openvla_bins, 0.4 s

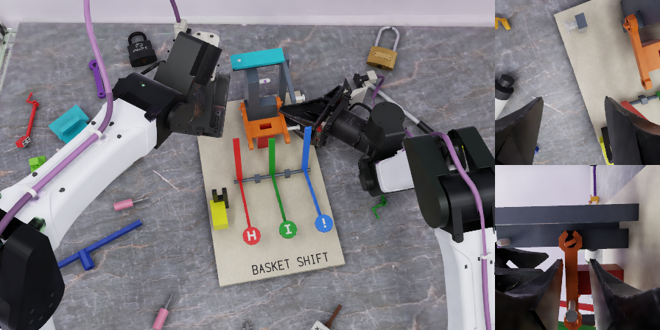R 77 -101 931, -82 -51 26, 1 44 90, 26. L -90 -79 833, 6 -19 98, 99 16 -3, 61. Camera 868, -1 -42 -91

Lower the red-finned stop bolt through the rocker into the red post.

133 131 127 128 128 128 75 128 128 128 128 128 128 174
